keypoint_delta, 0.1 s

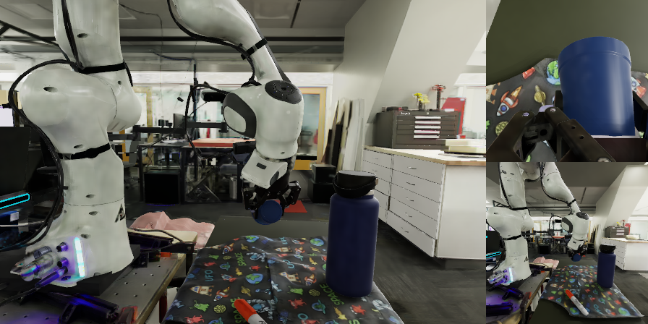R 70 217 699, -1 84 54, 98 -9 15, 65. Camera 318, 0 12 99, 100 -2 0

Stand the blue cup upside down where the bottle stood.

R511478542547517468466522461
